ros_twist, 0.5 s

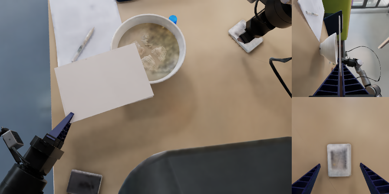R 530 -334 48, 26 16 -95, 54 -84 1, 93. L 312 193 133, 82 -57 -2, 2 -1 100, 7. Camera 135 28 885, 26 -3 -96, -12 -99 0

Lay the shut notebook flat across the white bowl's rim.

right_twist: {linear: {x: 0.000, y: 0.000, z: 0.000}, angular: {x: 0.00, y: 0.00, z: 0.00}}
right_gripper: {position: 0.093}
left_twist: {linear: {x: 0.058, y: -0.101, z: -0.005}, angular: {x: 0.01, y: -0.01, z: 0.11}}
left_gripper: {position: 0.000}
